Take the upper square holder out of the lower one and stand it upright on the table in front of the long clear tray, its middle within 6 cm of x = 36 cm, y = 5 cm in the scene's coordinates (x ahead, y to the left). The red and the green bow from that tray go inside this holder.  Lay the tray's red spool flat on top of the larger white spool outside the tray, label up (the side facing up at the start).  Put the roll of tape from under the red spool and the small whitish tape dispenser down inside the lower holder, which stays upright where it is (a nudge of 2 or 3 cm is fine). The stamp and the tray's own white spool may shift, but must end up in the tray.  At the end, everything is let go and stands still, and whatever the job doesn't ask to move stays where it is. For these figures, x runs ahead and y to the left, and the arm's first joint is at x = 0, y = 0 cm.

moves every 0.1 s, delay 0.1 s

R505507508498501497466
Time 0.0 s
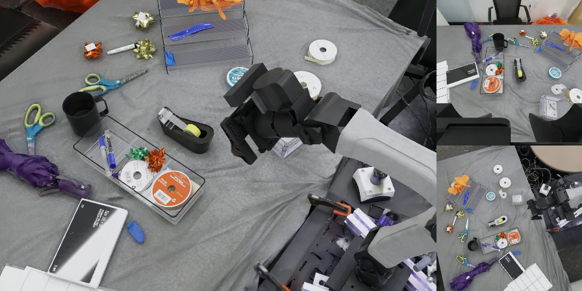C557 R513717395443569544560499580075

R510514516496503494466
R515523524493504490479
R519533529490505486500
R521540525487503483500
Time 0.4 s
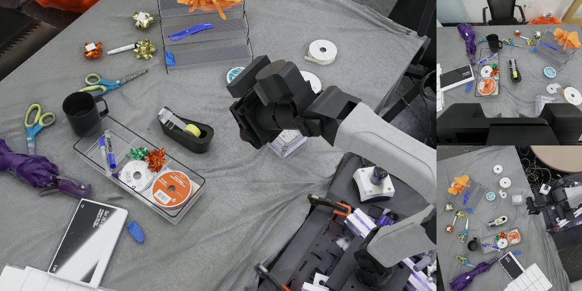C557 R515716400445569547563498577036

R524542521486503482500
R524541519485502482500
R525540519485502483500
R526541521485503483500
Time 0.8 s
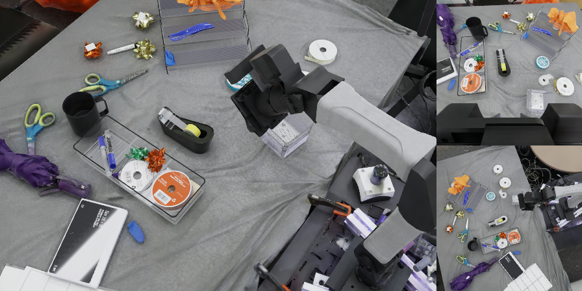C557 R521726412460580544569495572040

R527542520485503483500
R525538516485502484500
R525539516485503483500
R525539514486503484500
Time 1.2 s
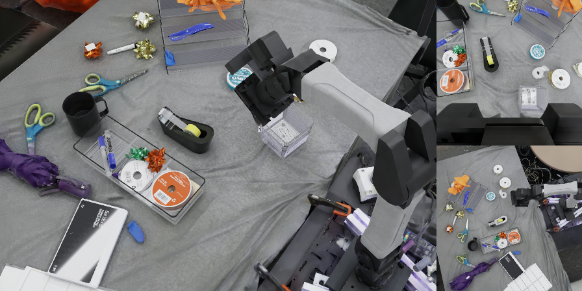C557 R526735422472588538572493569040

R523535510488502486500
R523535505489502487500
R520532502490501488500
R517530502492501489500
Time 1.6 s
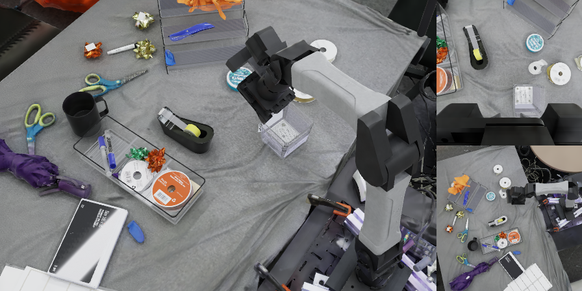C557 R530743427481593532574492567040

R515526500492501490500
R513524499493501492500
R512523498494501493500
R512523497494500493500
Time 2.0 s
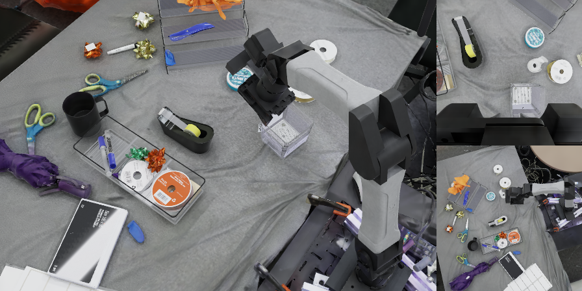C557 R531747429484594529574491567040

R511524497495500493500
R511525497495500494500
R510526497495500494500
R510528497495500494500
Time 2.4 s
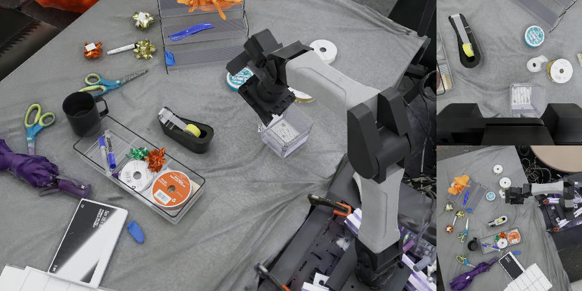C557 R532748429485594529574491567040

R511529495494500494500
R511528494494500494500
R511525494494500494500
R510523494494500494500
